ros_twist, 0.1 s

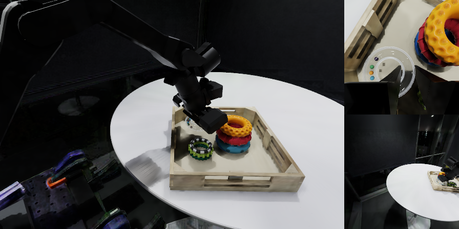R 517 -48 46, 39 -12 -91, -28 -96 1, 19. Camera 132 -323 367, 58 62 -52, 73 -68 -1

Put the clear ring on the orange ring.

twist: {linear: {x: 0.019, y: -0.023, z: 0.175}, angular: {x: -0.01, y: -0.03, z: -0.02}}
gripper: {position: 0.007}
